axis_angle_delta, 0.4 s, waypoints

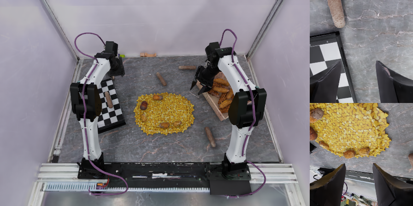R 371 -169 162, 8 34 -94, -35 -87 -34, 43. L 521 260 97, 49 9 -87, 19 -98 1, 51. Camera -153 0 959, 49 4 -87, 1 -100 -4

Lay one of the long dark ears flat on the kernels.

right position: 5.8 -6.8 0.5; rotation: -0.20 -0.55 0.81 32.2; gripper: 4.4
left position: 8.6 6.4 -2.3; rotation: -0.18 -0.68 0.71 10.2; gripper: 5.1
